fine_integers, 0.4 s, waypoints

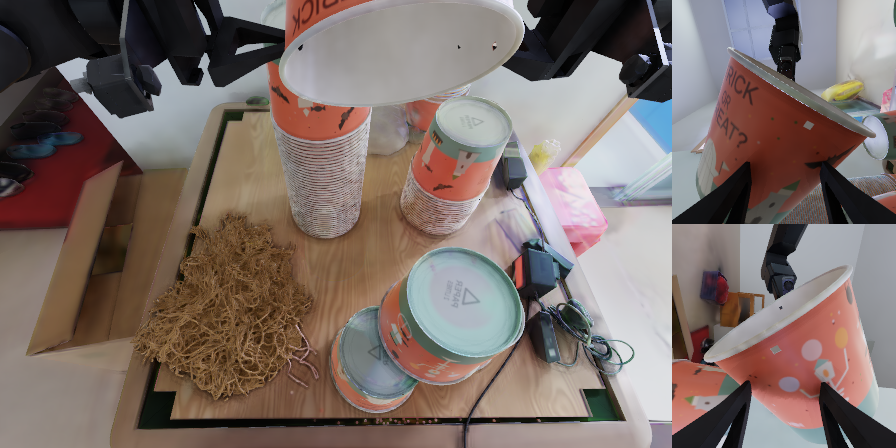R 485 -91 498, -15 99 -2, -10 1 99, 52. L 474 63 504, -6 -100 -2, 12 1 -99, 52. Base. Camera 220 24 609, 52 0 -85, 0 -100 0
48459,-9085,49774,2745,-22042,-21741,5194,47384,6291,50392,1911,22093,-21694,5170,0,0,0

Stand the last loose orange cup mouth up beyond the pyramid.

47959,-9101,47594,-752,-20763,-20793,5314,47219,6236,47892,-1696,23075,-23203,5284,0,0,7
